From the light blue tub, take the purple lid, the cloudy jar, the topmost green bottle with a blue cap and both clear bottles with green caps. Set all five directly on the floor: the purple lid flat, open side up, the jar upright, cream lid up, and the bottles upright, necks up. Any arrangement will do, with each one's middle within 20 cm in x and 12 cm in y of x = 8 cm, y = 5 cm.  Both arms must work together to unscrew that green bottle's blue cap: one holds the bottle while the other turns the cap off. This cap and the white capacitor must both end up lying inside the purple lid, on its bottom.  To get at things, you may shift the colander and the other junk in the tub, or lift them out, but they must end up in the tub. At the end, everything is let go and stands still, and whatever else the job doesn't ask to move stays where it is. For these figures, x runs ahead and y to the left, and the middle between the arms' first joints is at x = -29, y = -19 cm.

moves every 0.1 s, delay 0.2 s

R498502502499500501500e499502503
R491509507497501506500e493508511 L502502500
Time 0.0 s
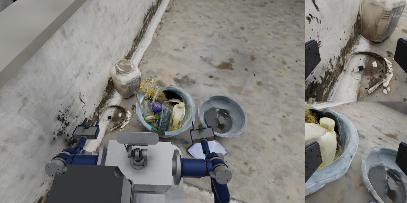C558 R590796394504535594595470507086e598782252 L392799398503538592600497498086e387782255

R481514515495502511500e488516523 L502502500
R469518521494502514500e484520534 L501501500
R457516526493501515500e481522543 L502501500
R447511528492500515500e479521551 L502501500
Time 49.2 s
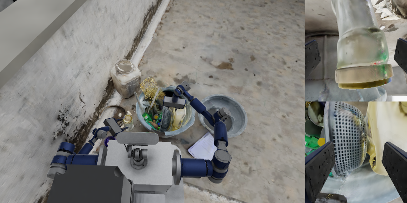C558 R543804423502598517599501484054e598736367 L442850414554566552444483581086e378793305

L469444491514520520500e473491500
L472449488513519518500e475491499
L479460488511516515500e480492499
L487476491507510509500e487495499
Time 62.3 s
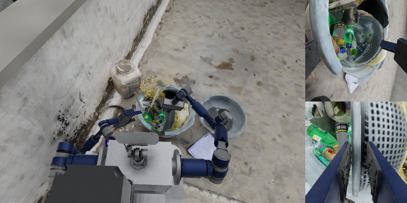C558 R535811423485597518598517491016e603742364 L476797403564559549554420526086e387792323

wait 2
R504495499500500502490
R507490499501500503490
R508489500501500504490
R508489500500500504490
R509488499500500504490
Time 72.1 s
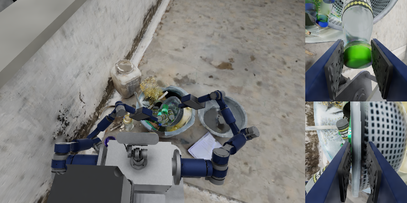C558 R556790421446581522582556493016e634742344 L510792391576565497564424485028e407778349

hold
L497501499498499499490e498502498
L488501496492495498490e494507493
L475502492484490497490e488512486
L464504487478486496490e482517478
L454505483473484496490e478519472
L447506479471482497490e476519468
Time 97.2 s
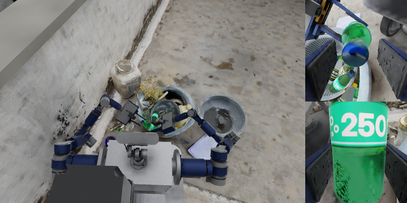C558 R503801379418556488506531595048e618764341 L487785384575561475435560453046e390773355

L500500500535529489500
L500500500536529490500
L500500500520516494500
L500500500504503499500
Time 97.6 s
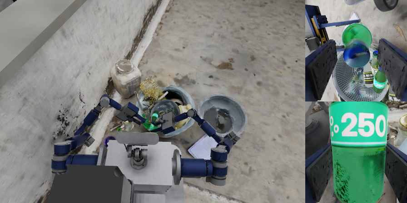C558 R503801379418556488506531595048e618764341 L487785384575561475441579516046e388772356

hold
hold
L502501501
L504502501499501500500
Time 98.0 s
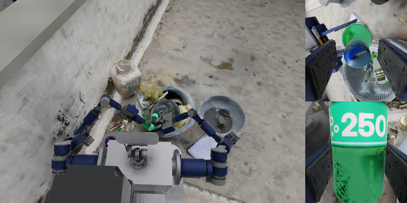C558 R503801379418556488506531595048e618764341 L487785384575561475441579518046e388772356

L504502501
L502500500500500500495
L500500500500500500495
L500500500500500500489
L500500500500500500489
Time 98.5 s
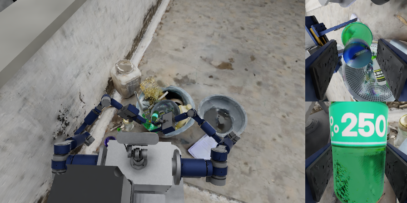C558 R503801379418556488506531595048e618764341 L488786385575561475441579518042e389772357

L500500500500500500489
L500500500500500500489
L500500500500500500489
L500500500500500500489
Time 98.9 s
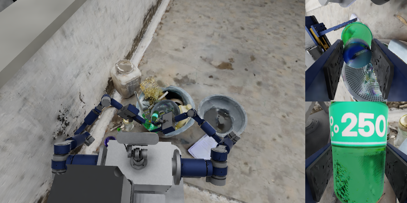C558 R503801379418556488506530595048e618764341 L488786385575561474441579518029e389772357

L500500500500500500495
L500500500500500500495
L500500500500500500495
L500500500500500500505
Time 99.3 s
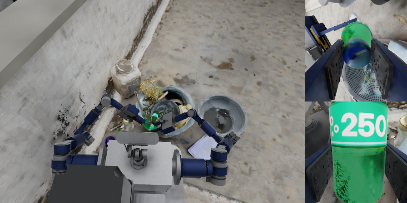C558 R503801379418556488506530595048e618764341 L488786385575561474441579518028e389772357

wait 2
L500500500482486505500
L499500500464471511500
L500499500459467513500
L500499500460468512500
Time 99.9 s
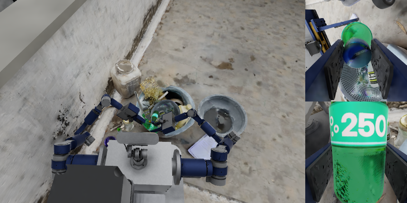C558 R502801379418556487506531595048e618764341 L488786385575561474433570475029e390772356

L500499500459467512500
L499499500459467513500
L499499500459467513500
L500499500460467512500
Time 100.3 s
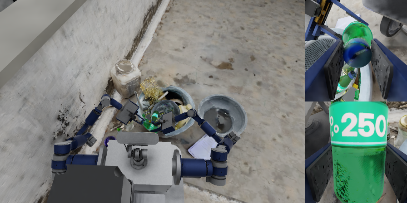C558 R502801379418556488506530595048e618764341 L487785385575561474453521414029e393774355

L500499500460467512500
L500499500461468512500
L500499500461469512500
L500499500460468512500
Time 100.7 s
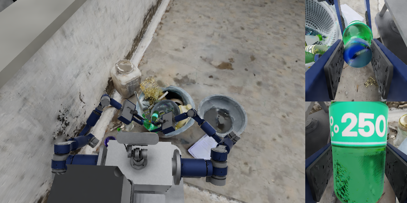C558 R503801379418556488506530595048e618764341 L487785385575561475503459409029e397775353

L499499500460468512500
L499499500460468512500
L500499500460468512500
L500499500460468512500
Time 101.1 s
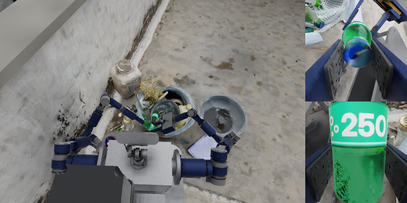C558 R503801379418556488506530595048e618764341 L486785385575561475545424453028e401776352

L500499500460467512500
L500499500460468512500
L500499500460468512500
L500499500460468513500
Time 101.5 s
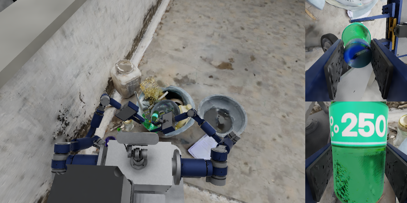C558 R503801379418556488507530595048e618764341 L486784385575561475565435539028e408777350

L495496502478482507500
L491492503496496501500
L488491503
L488490504
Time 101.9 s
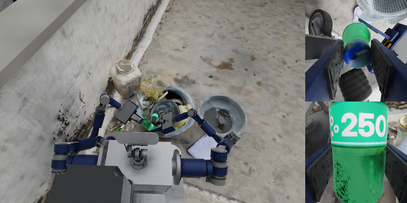C558 R503801379418556488507530595048e618764341 L484783386575561475558456568028e411776350

L494494503
L499498501
hold
hold
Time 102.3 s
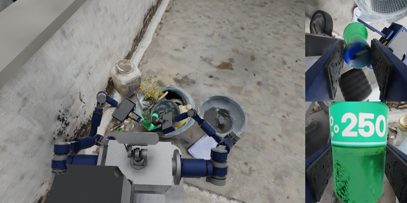C558 R503801379418556488507530595048e618764341 L482781387575561475558455568028e410775351

L498507502499498501500e498502498
L491529508497493505500e491509491
L480557514496486510500e482518481
L467583515496481515500e475525470
L452602510496480520500e469528461
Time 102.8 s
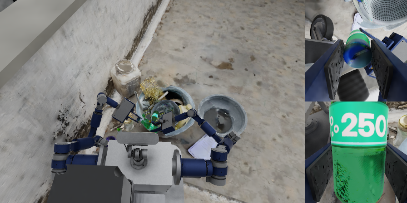C558 R503801379418556488507530595048e618764341 L478792391573566482554461575028e405779346

L438612501498480523500e465526455
L426614490500483525500e462524448
L420606478502487526500e462518446
L421592471504492525500e464512447
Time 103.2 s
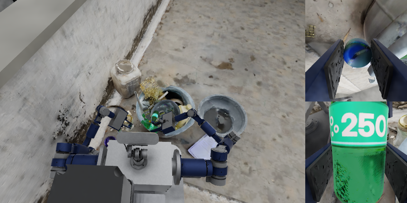C558 R503801379418556488507530595048e618764341 L453837393551586499539477589028e392789329

L428575466505497522500e468506451
L441556467505500518500e473502459
L457538472503502513500e479499469
L475521483502502508500e488499483
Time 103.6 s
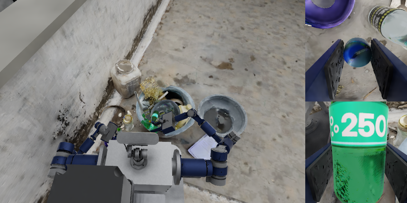C558 R503801379418556488507530595048e618764341 L423870382521597510539483590028e379793312

L490508493501501503500e495499493
L498502498
hold
hold
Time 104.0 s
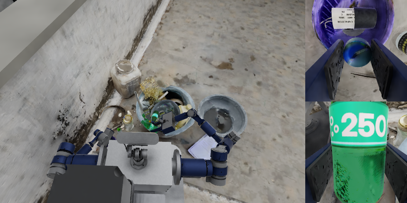C558 R503801379418556488507530595048e618764341 L417875378514598512542483589028e374793305

hold
L500508499
L500516499499500501500
L499519498
L499518499
L499515500
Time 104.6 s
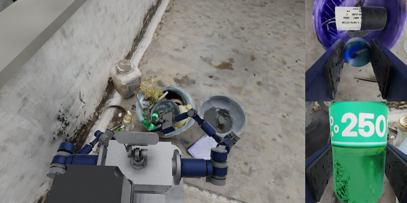C558 R503801379418556488507530595048e618764341 L416880377514599510542485590028e375793305

L500513500499500500500
L500510500
L501508500
L500504500
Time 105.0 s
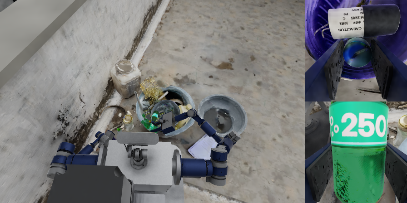C558 R503801379418556488507530595048e618764341 L416886377513599510542486590028e376793306

hold
L500501500500500500514
L501500500500500500507
hold
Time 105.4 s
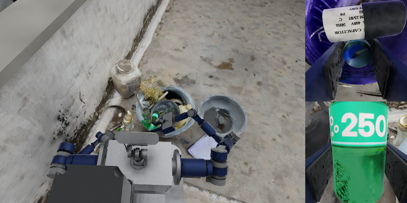C558 R503801379418556488507530595048e618764341 L416887378514599510542485590037e376793307

hold
hold
hold
hold
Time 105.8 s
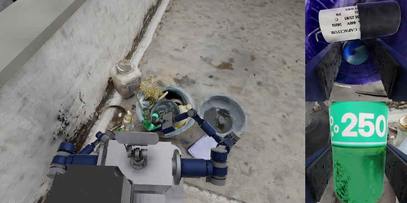C558 R503801379418556488507530595048e618764341 L416887378513599510542485590036e376793307

L500478503
L500455506
L500470505
L499493501
hold
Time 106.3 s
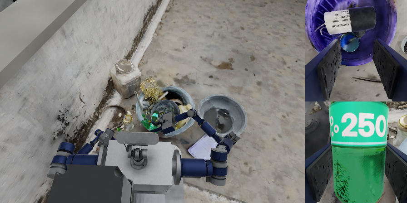C558 R503801379418556488507530595048e618764341 L417875380514598510542485589035e375793307

hold
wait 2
L502496502499499499500e501500503
L506486505496495496500e504500511
L512473508492492492500e507499520
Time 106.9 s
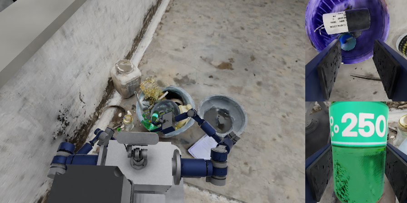C558 R503801379418556488507530595048e618764341 L417875378515599508540487590035e376793310

L520460511489491489500e510497529
L526449511488492487500e512496533
L529442509488494485500e512494533
L528443505490497486500e511493530
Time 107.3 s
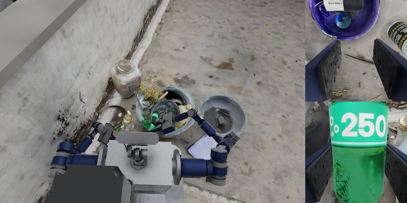C558 R503801379418556488507530595048e618764341 L424860381528596496529496596035e379792317

L522452503493500489500e509494523
L513469501496501493500e506496515
L505488501499500497500e502498506
L501498501
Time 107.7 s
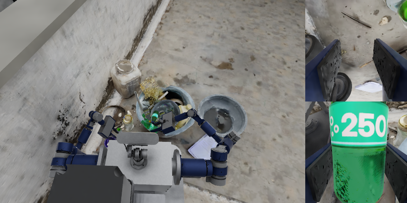C558 R503801379418556488507530595048e618764341 L433840382543589486527503596035e383790327

hold
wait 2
L517485506501503495500e507498509
L559446519505510484500e524491529
L599399527511519472500e543481548
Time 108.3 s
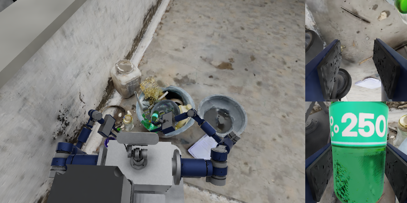C558 R503801379418556488507530595048e618764341 L440835384548586484530500595035e389787334

L610369518515526467500e553470555
L563418507510517480500e532479533
L546429497509515485500e526479526
L540435492508514487500e524480522
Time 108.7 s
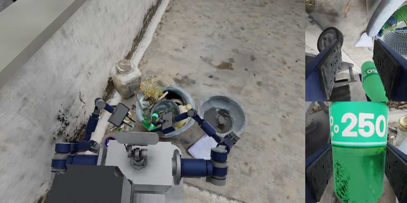C558 R503801379418556488507530595048e618764341 L473797389571568480549473583035e401780346

L524460495505508492500e515488513
L503494499
hold
hold
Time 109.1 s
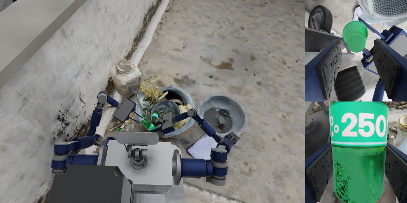C558 R503801379418556488507530595048e618764341 L482781386575561475555463575035e407775351

hold
L505506498500501499507
L509510497499501499507
L507508498
L506505499
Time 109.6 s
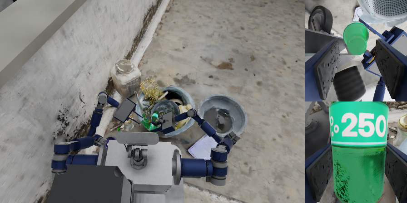C558 R503801379418556488507530595048e618764341 L484783386575560474556463574042e408776351

L507505498
L507506498
L504503499
L502502499
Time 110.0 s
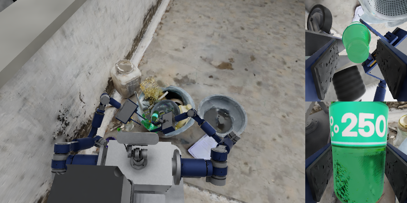C558 R503801379418556488507530595048e618764341 L487785385575560474556463574042e409777350

L503503499
L505504499
L505504499
L504503498
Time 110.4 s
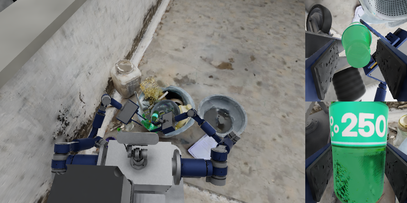C558 R503801379418556488507530595048e618764341 L488787385575560474556463574042e410777349

L502502499500501500492
L500501500500501500492
L500500500500500500484
L500500500500500500484
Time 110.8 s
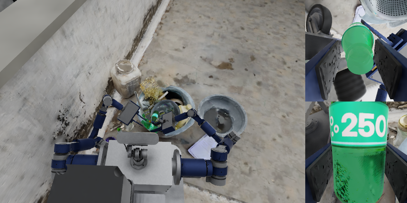C558 R503801379418556488506530595048e618764341 L489788384575560473556463574032e410777348

L500500500500500500484
L500500500500500500484
L500500500500500500492
L500500500500500500492
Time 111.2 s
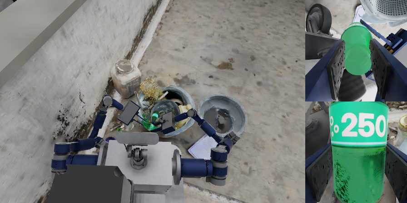C558 R503801379418556488506530595048e618764341 L489788384575560473556463574026e410777348

L500500500500500500492
hold
hold
hold
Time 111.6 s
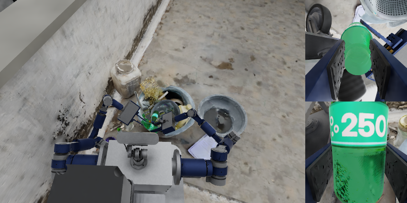C558 R503801379418556488506530595048e618764341 L489788384575560473556463574026e410777348

R500500500500500500519
R500500500500500500519
R500500500500500500513
hold
hold
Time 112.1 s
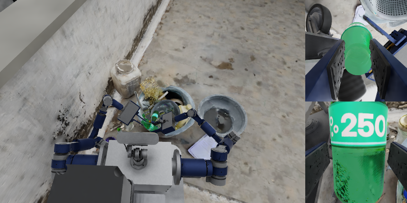C558 R502801379418556488506530595067e619764340 L489788384575560473556463574026e410777348

hold
R510493502
R520486504
R525485505
R525484505
R514491503
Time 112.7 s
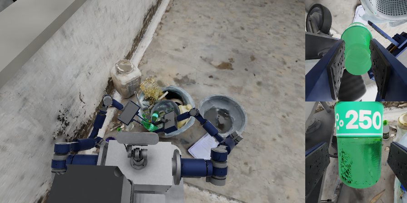C558 R509797379418556487507531595067e622762340 L489788384575560473556463574026e410777348

R504498501
hold
hold
L485522499503503508490e495501500
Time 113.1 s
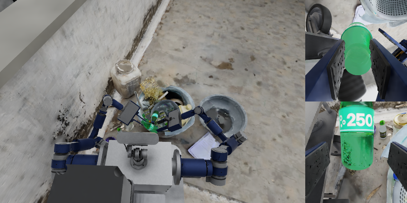C558 R513795381418556488507531595067e625760339 L488789384574562473557463573026e408778349

L452560498508510524490e485501502
L442564498508511527490e483501503
L468531500503505514490e491501501
L493506500
hold
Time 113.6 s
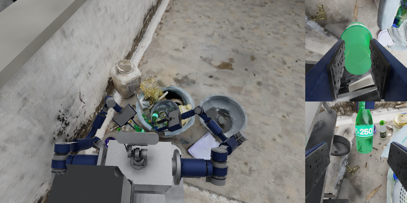C558 R513795381418556488507531595067e625760339 L472807384552581472573475564026e405778349

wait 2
L497507501501499502490e498502498
L487525502502498507490e494507493
L473547502504496514490e489512486
L461563500506495520490e484516480
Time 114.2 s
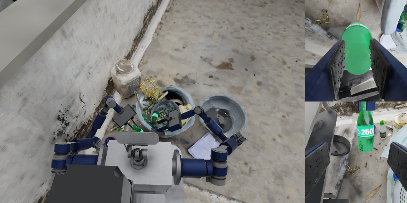C558 R513795381418556488507531595067e625760339 L468814385547585476573478565026e403780347

L453569497508497523490e481518475
L449566495510499523490e480517473
L449558493511501522490e480516472
L456546492510503519490e482513474
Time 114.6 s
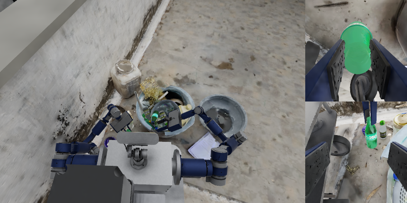C558 R513795381418556488507531595067e625760339 L449842385517598490576493565026e396786338

L467532493508503514490e486509480
L481518495505502508490e491505487
L492507497502501503490e496502494
L498502499
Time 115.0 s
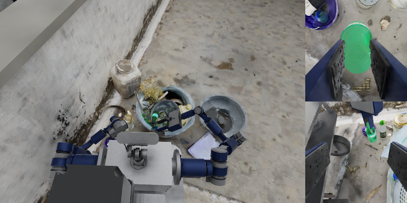C558 R513795381418556488507531595067e625760339 L437853383500600500579500562026e391789332

hold
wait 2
L499507501499500498490
L497513502498500497490
L497512501
